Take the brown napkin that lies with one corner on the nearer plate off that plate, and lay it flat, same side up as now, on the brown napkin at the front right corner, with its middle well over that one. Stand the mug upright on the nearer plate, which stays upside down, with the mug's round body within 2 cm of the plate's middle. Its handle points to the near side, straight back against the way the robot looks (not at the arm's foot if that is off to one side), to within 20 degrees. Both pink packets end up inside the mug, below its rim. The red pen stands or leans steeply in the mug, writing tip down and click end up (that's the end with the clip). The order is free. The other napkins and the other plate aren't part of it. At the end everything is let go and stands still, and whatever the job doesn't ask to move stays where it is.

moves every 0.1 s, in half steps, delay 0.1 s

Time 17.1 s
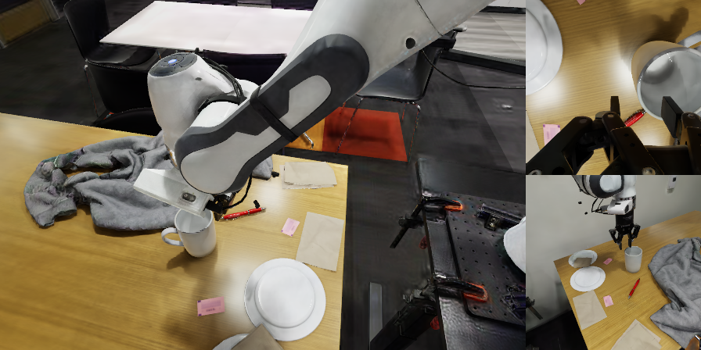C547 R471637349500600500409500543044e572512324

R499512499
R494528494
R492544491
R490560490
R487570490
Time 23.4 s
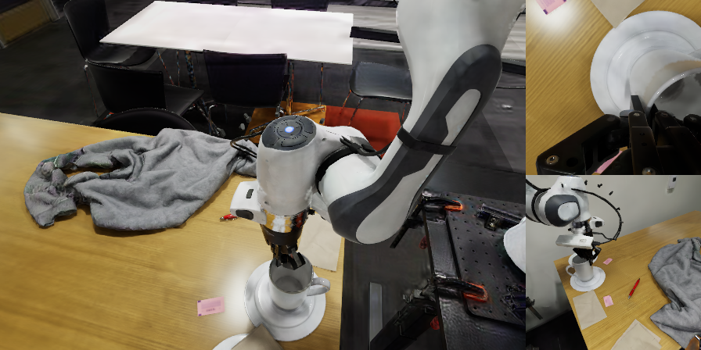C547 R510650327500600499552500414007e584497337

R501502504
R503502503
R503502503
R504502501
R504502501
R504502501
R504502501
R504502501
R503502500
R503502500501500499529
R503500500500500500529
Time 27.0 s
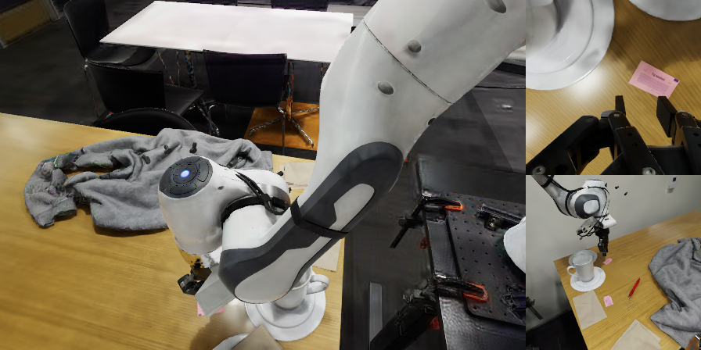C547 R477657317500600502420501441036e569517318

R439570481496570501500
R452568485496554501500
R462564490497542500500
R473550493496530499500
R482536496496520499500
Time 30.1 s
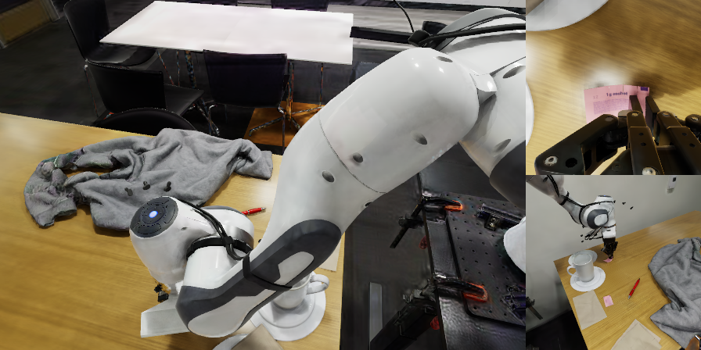C547 R464674312500600499401500488010e562542313

R508502500501500499491
R508502500501500499491
R508502500
R508502500
R508502500
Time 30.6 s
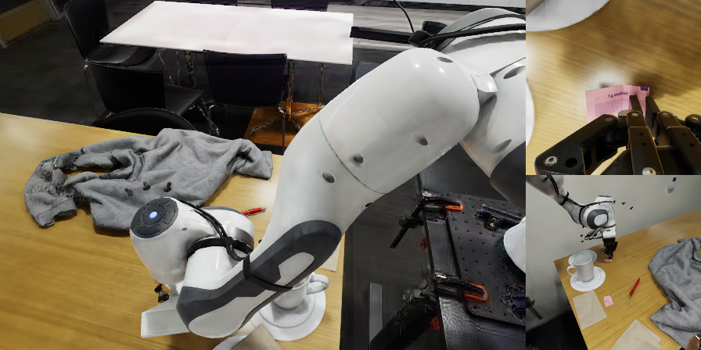C547 R464674312500600500401500488010e562542313

R507502501
R507502501
R507502501
R507492501
R507482501
R507458501
R506432500
R504394501
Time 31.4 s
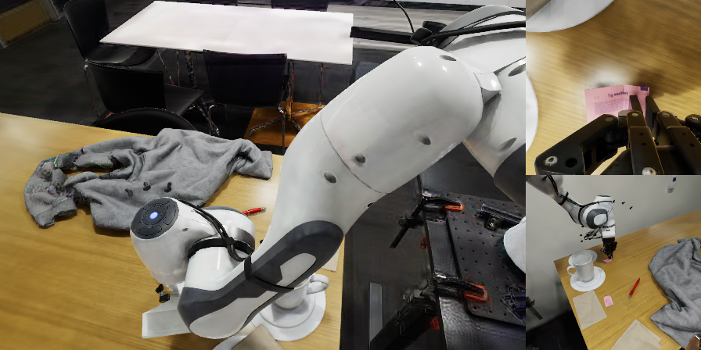C547 R465673312501600500401501488010e562539313

R504362501
R521342504497500503491
R538336507497500506491
R573346512499498510491
R599358515498498513491
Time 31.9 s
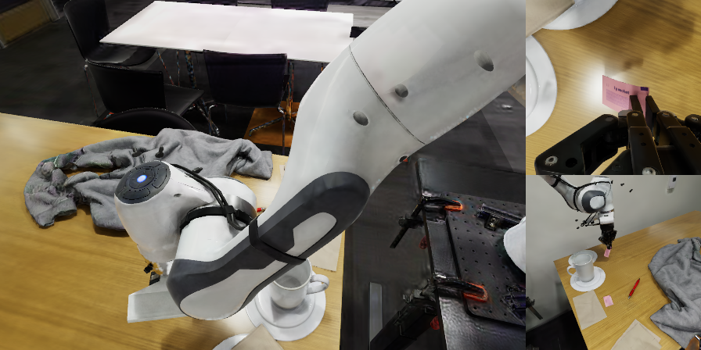C547 R466653312499600499401499489010e567524313

R629374519498496521491
R648384522497494525491
R665390525497494528491
R671392525498492530491
R658406521497492528491
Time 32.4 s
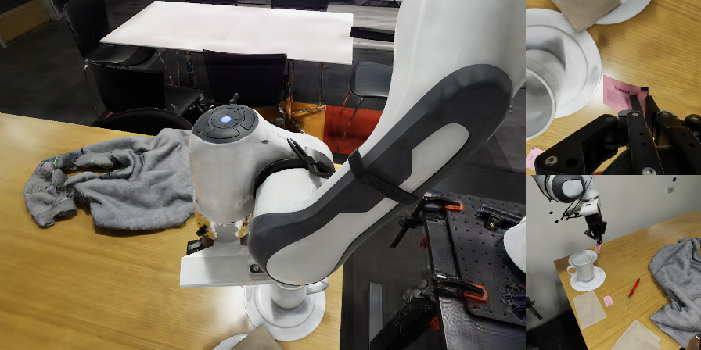C547 R486635316488599499401488491009e583498315

R641420515497492528491
R609454511498492524491
R579482506498492521491
R542518500498492516491
R514546500498492513491
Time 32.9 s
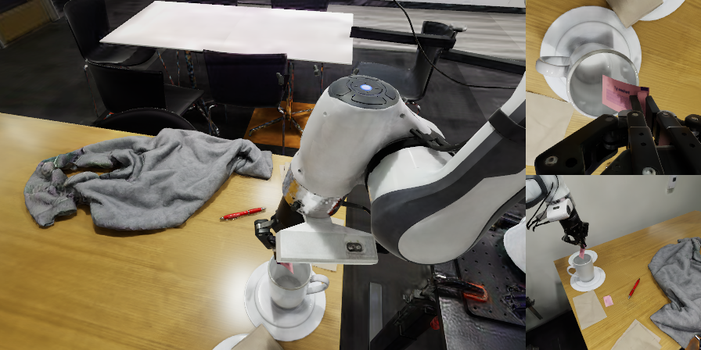C547 R509629320478598498403478491009e600484318

R491562503501492510491
R479572504501492510491
R472572503503494509491
R467568501500494508491
R460552500500494508491
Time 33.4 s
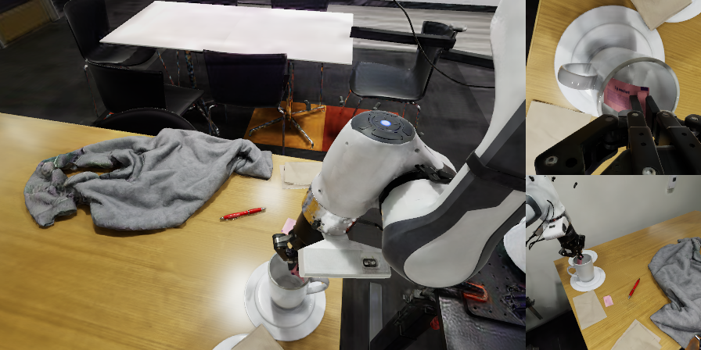C547 R516640320476597497403476491009e594488320

R456538498500494508491
R453522498501494510491
R455512497501494510491
R456502495499492510491
R456496495499492510491
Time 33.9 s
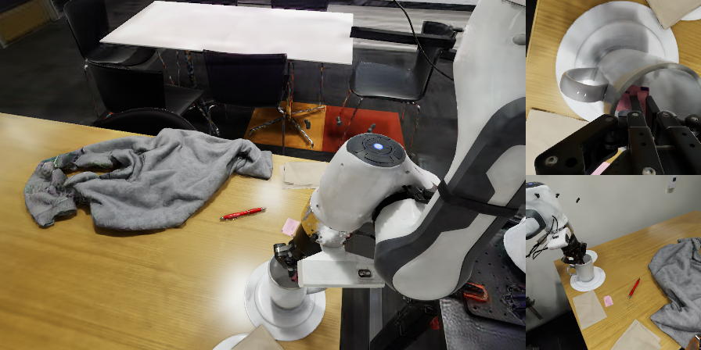C547 R517650320477597498403476491009e587494322

R458492497500494508491
R456490498500494508491
R458490497500494508491
R459492498500494508491
R465494498500494508491
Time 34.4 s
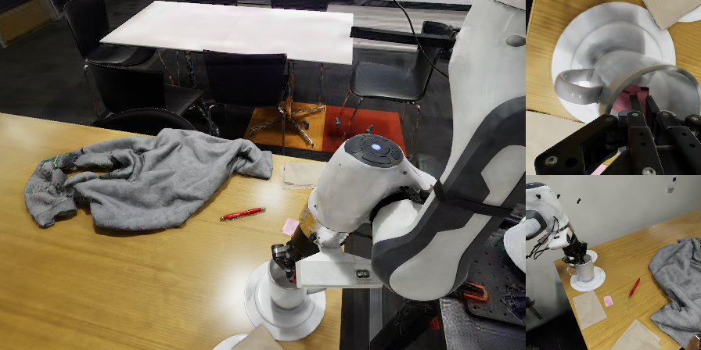C547 R516650320476597497403476490009e586494322

R477498500500496506491
R489502500
hold
hold
hold
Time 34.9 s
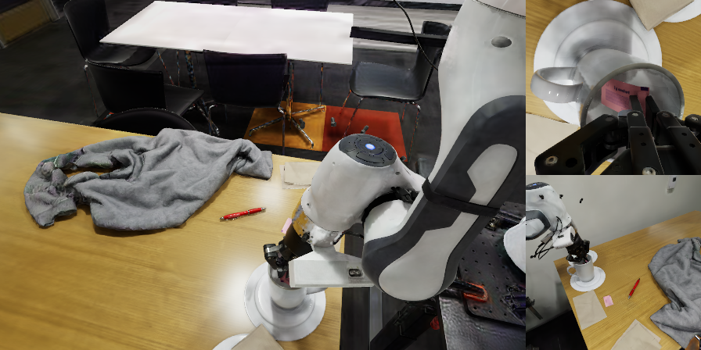C547 R511649320473596497405472488009e585496323

R503496500
R503496500
R503496500
R503496500
R503496500
R503496500
R503496500
R503496500
R503496500
R503496500
R503496500
R503496500
R503496500
R504496501500500500514
R504498501501500499511
R504498501501500499511
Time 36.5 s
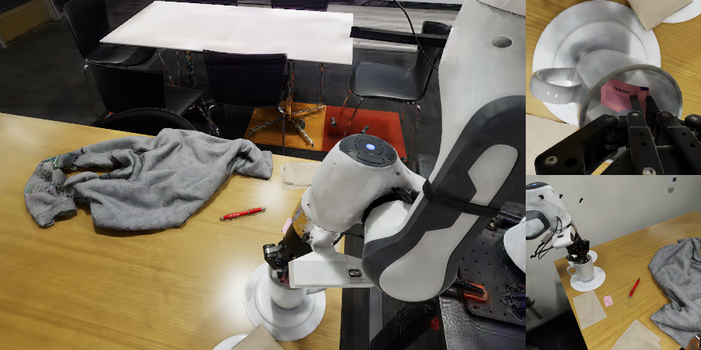C547 R511649320472596497405472488014e585496323

hold
R503492500
R503484500
R501462499
R503440500
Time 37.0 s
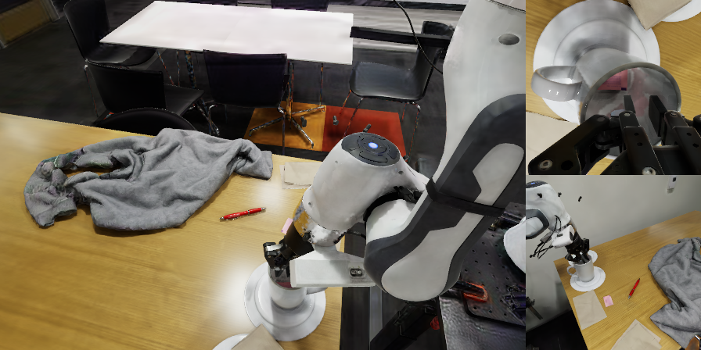C547 R511648320472596497405472488021e585495323

R507424510501494496500
R510416521501488493500
R517432548506474489500
R522452574510462487500
R527496605514446483500
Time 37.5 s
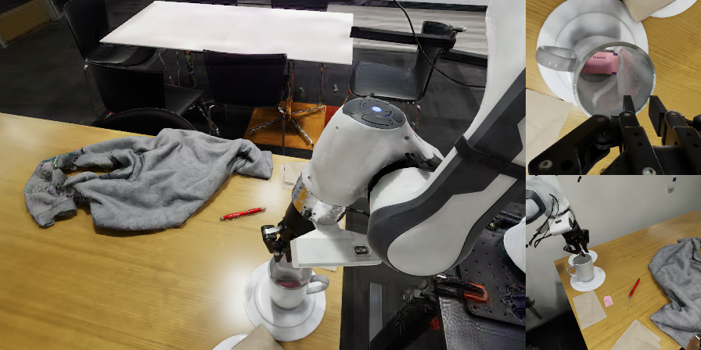C547 R511636324474596497405474481021e595487323

R529534626517434480500
R527574636517424478516
R521600633516420476516
R508628616512418475514
R499650602509418475505
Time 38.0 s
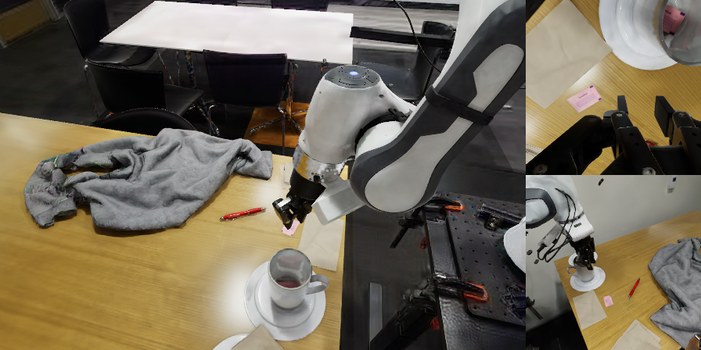C547 R518640347486599499419488442035e595488332

R489658581506428477500
R485658568503438480500
R481640547502454484500
R481620535500464489500
R480590522500476494500
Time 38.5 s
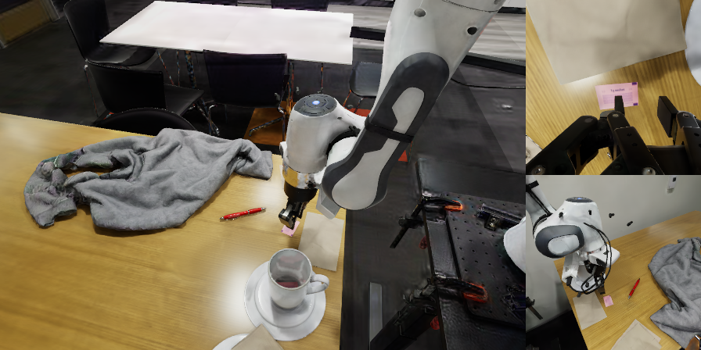C547 R521660360497600500445499417037e582501343

R480566514500486497500
R482544510500492497500
R483530508500494500500
R486524508500494500500
R487522507500494500500
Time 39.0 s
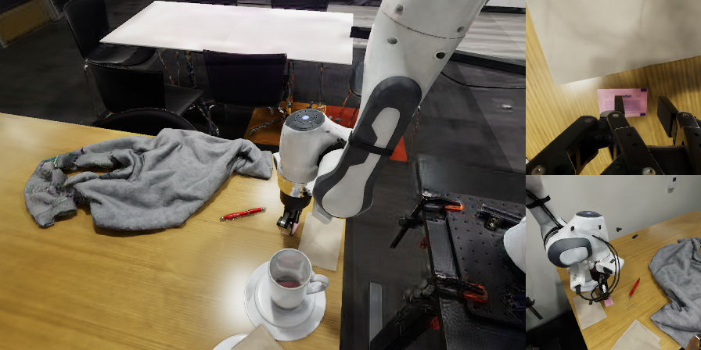C547 R520670362500600500451500413037e577509345

R489522506500494500500
R490522507
R491522506
R493518504
R496510501
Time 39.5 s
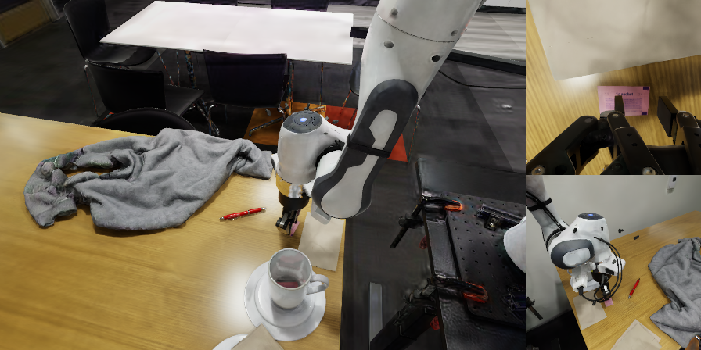C547 R519671362500600500453500412037e576510346

R496504499
R497498497
R500494497
R501494499
R503494500
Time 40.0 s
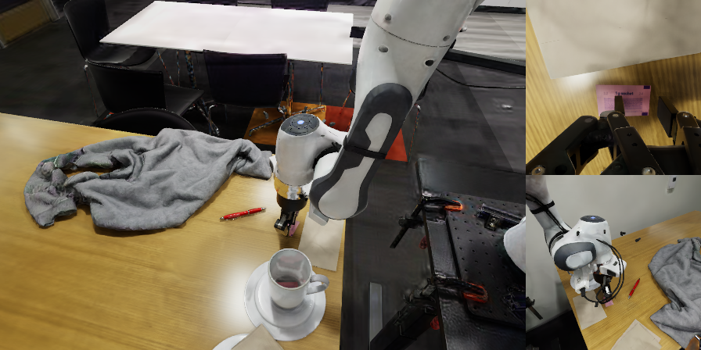C547 R518673363500600500454500411037e576512347

R503496500
R503496500
R503496500
R503496500
R503496500
R503496500
R503496500
R503496500
R503496500
R503496500
R504496499
R504498499
R499502499
R492506497
R489508497
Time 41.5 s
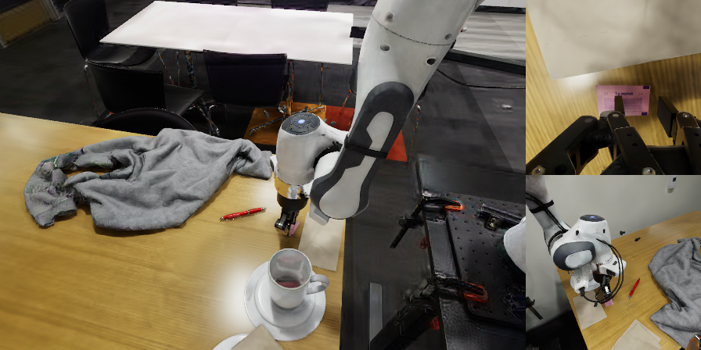C547 R518672362500600500453500412037e576512347

R484512496
R480516494
R477516494
R479524496
R482530498
R484534498
R484540501
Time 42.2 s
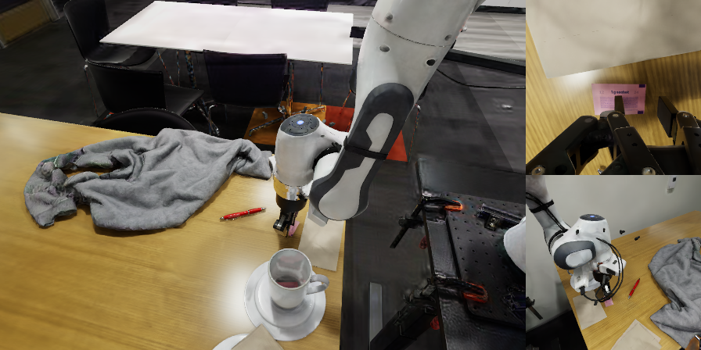C547 R518673362499600500453500412037e576512347

R483542500
R482542501
R482542501
R482542501
R500500500
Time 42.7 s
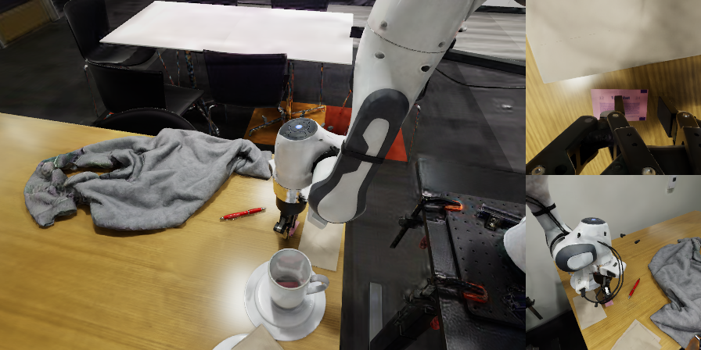C547 R518675362500600500453500412037e575514347

hold
hold
hold
R499498501500500500463
R499496501500500500463
R499496501500500500466
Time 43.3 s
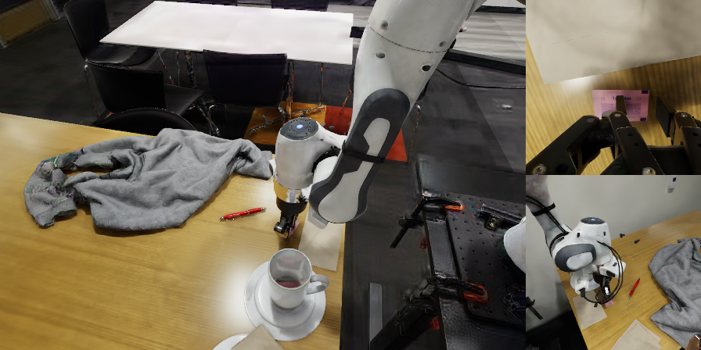C547 R518675362500600500453500412035e575513347

R500498500500500500475
R501500499499500499484
R501500499499500499492
R500500500499500499492
R500490500499500499492
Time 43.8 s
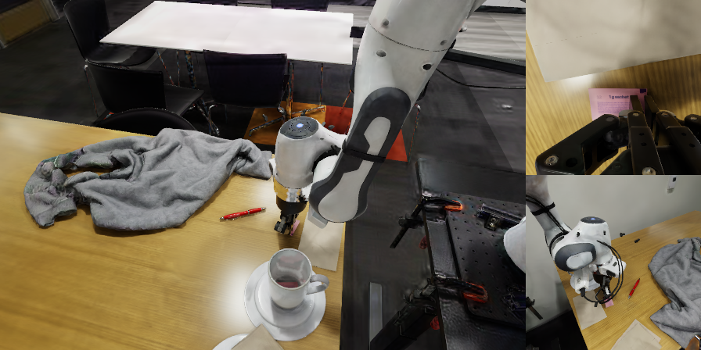C547 R518674362500600500453500412009e575513347

R500480500
R500454494
R503430489
R503400469494500500492
R503376449492500500492
R503360421486500503492
